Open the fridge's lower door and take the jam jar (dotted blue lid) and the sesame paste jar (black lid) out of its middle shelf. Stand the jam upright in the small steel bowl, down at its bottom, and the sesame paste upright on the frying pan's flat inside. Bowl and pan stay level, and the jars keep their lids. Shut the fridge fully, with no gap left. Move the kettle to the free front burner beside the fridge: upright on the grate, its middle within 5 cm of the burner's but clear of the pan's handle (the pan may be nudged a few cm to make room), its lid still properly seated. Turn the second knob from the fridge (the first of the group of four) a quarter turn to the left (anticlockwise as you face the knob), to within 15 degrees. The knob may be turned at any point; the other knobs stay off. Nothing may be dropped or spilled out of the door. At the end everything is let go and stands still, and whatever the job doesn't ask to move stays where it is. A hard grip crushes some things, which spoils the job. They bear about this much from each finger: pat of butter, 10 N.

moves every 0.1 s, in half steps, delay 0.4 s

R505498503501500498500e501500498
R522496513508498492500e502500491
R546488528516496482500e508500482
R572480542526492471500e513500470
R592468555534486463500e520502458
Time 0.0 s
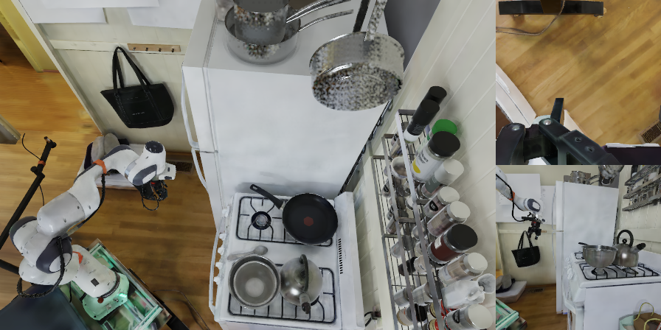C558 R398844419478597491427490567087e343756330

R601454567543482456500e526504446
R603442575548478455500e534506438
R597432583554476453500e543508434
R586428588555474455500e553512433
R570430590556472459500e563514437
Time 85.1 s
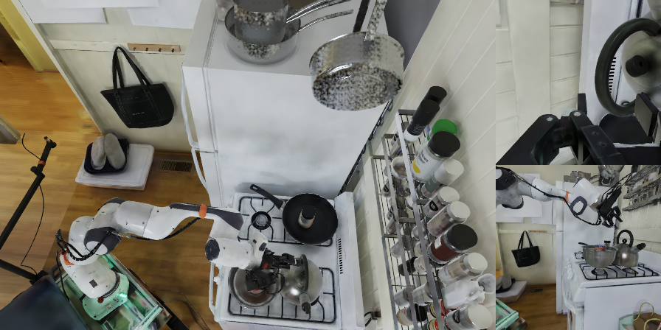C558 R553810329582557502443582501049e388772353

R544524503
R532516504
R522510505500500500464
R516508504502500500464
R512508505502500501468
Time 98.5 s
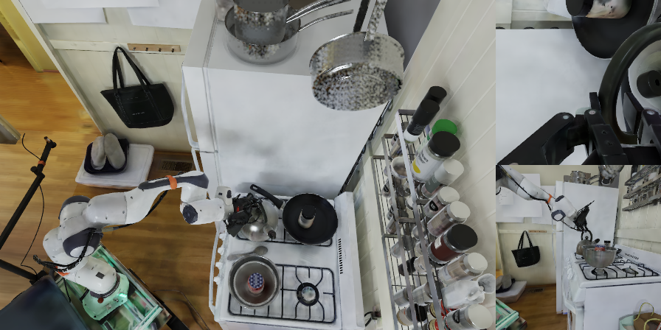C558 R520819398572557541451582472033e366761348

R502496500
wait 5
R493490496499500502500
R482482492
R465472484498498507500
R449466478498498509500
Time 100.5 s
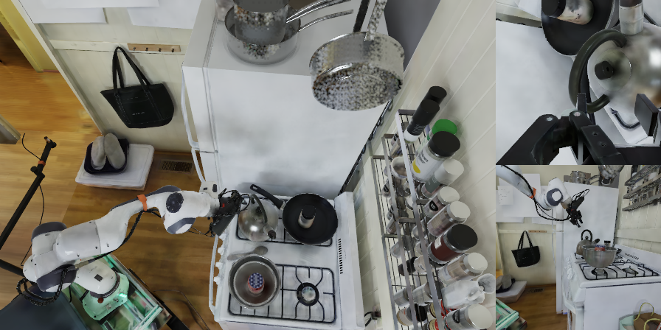C558 R500809387562573528446565447049e354757321

R381656518462492481500e462498528
R385652517462490479500
R397658516455486476500
R410666512450484471500
R439672511442478465495
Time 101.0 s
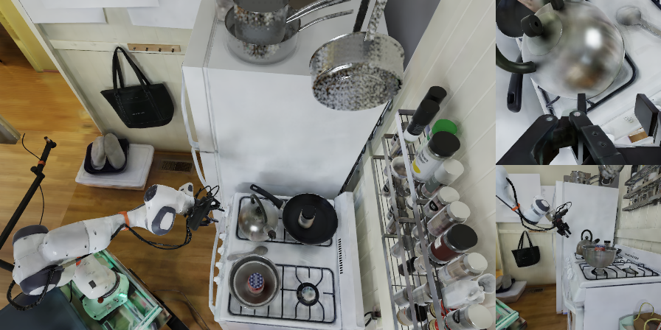C558 R476834388568573505453549427049e342756320

R460678512439472462495
R481674515439468462495
R490672519442468465500
R493646522454474474500
R489622523465480484500
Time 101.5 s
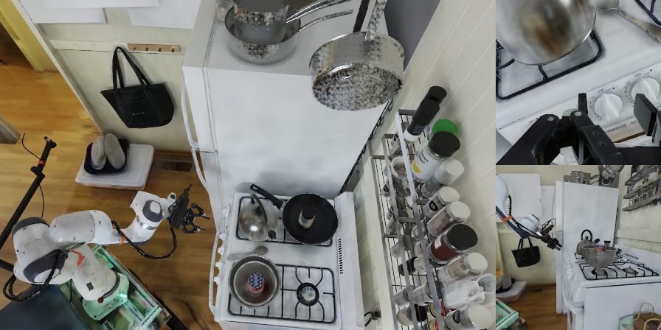C558 R460861389583555490470530409046e343756329

R488586519480488495500
R491556515488494501500
R493536512495498505500
R490526509497498505500
R487526507498498507500
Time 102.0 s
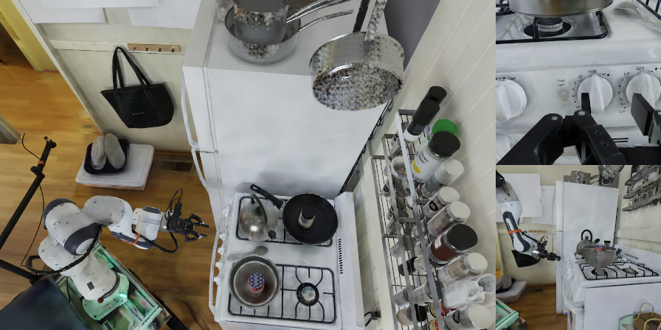C558 R459883389595531491489504401043e361759348

R486528503498498507500
R486526501498500507500
R490522500498500507500
R494516500
R498508499
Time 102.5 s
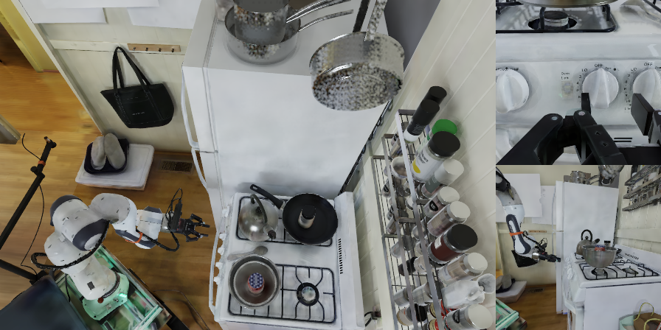C558 R460886391595529492491501400043e364761352

hold
hold
hold
R501498496
R501498496
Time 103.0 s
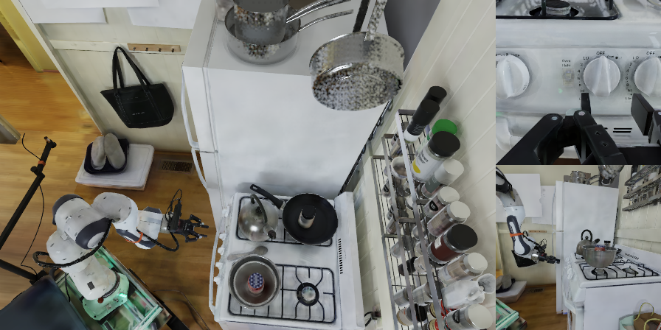C558 R458889391595531492492500400043e366762353

R501498496
R501496496
R501496496
R501496498
R500496498
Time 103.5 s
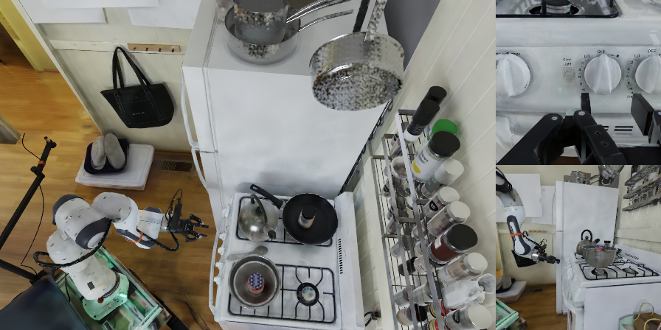C558 R458889391594532492491500400043e366762353

hold
hold
hold
hold
hold
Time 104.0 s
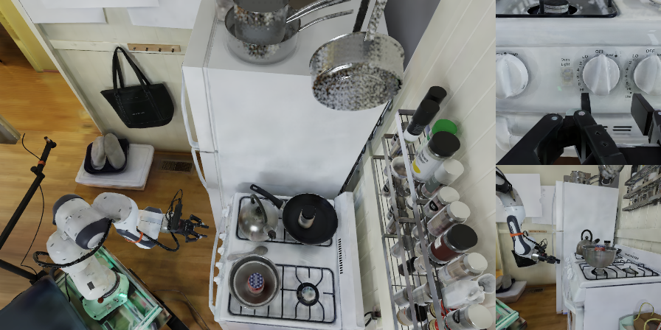C558 R458889391594532491491500400043e366762353

hold
hold
hold
R512506497
R526512496
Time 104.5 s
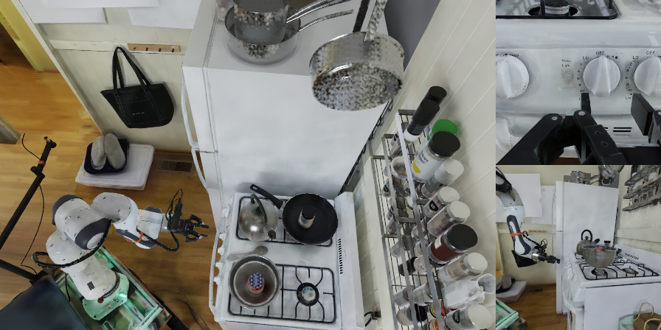C558 R459889391594532491491500400043e366762353

R554524493
R581536492
R588542497
R587548501
R572546507
R561544512
R543536514
R528530514
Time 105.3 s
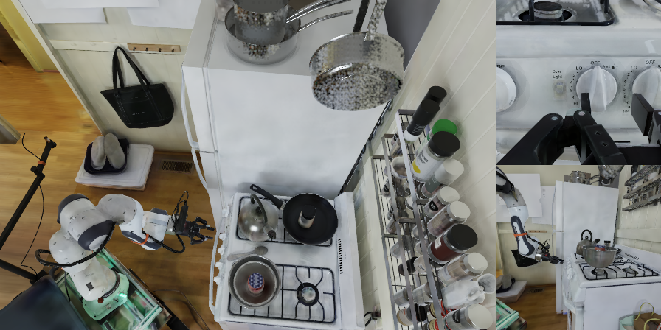C558 R467890388594532490490499401043e369763353

R517524512504496499465
R513520511504496499465
R511518512504496499468
R511518512504496499479
R511518503503498497489
